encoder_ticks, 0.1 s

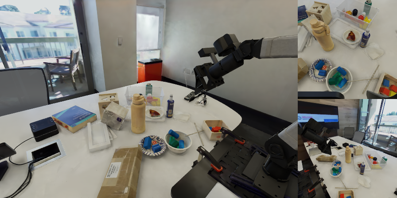R joints -10 72 60 -33 -2 -1, 330 -51 361, 71 -8 -70, -13 -99 -1, 74. Camera 45 528 621, 66 -59 -46, -66 -75 3
1937,2865,2736,1675,2022,2032,74

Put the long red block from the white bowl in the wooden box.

2016,2850,2837,1580,2058,2043,74
